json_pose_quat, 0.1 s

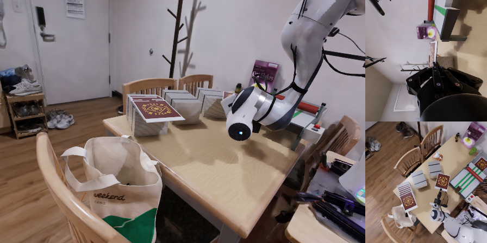R 530 -22 167, 49 -87 -3, -2 2 -100, 4. Camera 152 821 439, 58 -70 -42, -71 -68 15
{"arm": {"position": [0.530, -0.022, 0.167], "rotation": [0.172, -0.184, 0.693, -0.675], "gripper": 0.004}}

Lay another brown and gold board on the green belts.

{"arm": {"position": [0.486, -0.057, 0.183], "rotation": [0.129, -0.137, 0.697, -0.692], "gripper": 0.000}}
